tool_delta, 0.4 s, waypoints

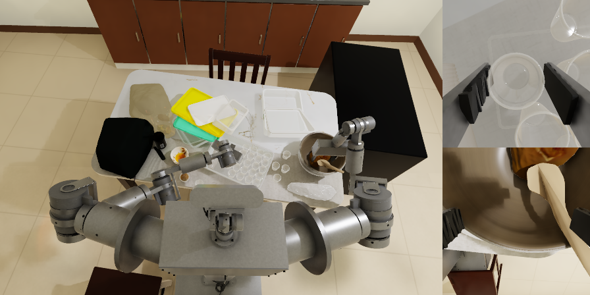R 558 1211 607, 0 100 0, 100 0 -1, 96. L 84 1344 688, 17 95 27, 85 0 -53, 47. Camera 1382, 2 87 48, 100 -2 0

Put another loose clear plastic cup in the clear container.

L501498500501500500501
